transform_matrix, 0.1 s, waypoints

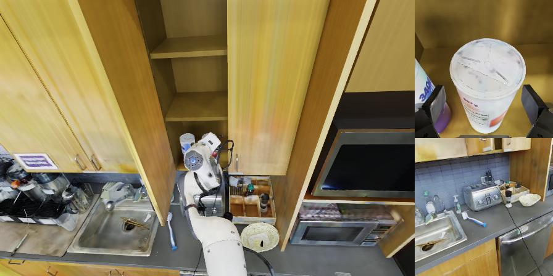R 774 123 641, 86 -7 -50, -8 -100 0, 87. Camera -2 37 1286, 79 9 -61, 6 -100 -7
matrix: 0.498 -0.084 0.863 0.774 -0.040 -0.996 -0.073 0.123 0.866 0.002 -0.500 0.641; gripper: 0.087

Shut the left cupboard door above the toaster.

matrix: 0.505 -0.064 0.861 0.713 -0.033 -0.998 -0.055 0.125 0.862 -0.001 -0.506 0.643
